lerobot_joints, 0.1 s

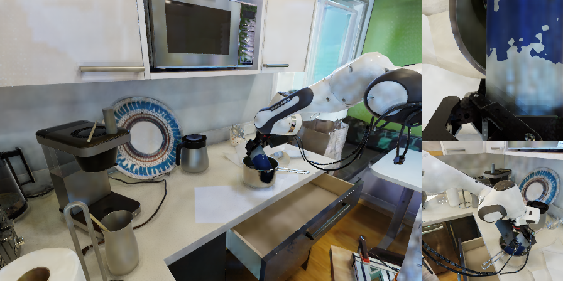R joints -15 11 -24 -116 18 152 -22, 425 543 125, 22 37 -90, -86 50 0, 75. Camera -537 323 558, 84 40 -36, 43 -90 0
{"j1.pos": -14.7, "j2.pos": 11.4, "j3.pos": -24.4, "j4.pos": -116.1, "j5.pos": 17.8, "j6.pos": 151.9, "j7.pos": -21.9, "grip.pos": 85}

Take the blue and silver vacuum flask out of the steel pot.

{"j1.pos": -13.8, "j2.pos": 5.6, "j3.pos": -25.1, "j4.pos": -115.8, "j5.pos": 13.3, "j6.pos": 150.1, "j7.pos": -17.4, "grip.pos": 39}
